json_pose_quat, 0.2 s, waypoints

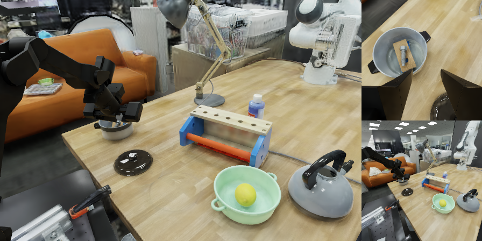R 450 309 93, 48 28 -83, 50 -87 -1, 47. Camera 96 -318 471, 63 61 -49, 68 -74 -5
{"arm": {"position": [0.450, 0.309, 0.093], "rotation": [0.080, -0.924, -0.244, -0.282], "gripper": 0.047}}

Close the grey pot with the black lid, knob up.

{"arm": {"position": [0.434, 0.263, 0.083], "rotation": [0.073, -0.929, -0.231, -0.279]}}
